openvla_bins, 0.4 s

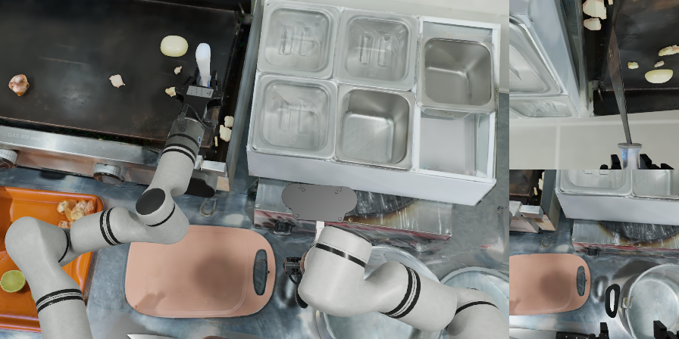R 93 158 929, 1 18 98, 100 4 -2, 54. L -94 -177 1098, 16 -75 64, -99 -16 7, 26. Camera 1329, 0 -42 -91

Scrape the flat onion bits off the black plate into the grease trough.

128 128 128 128 128 128 221 94 107 112 127 128 126 0
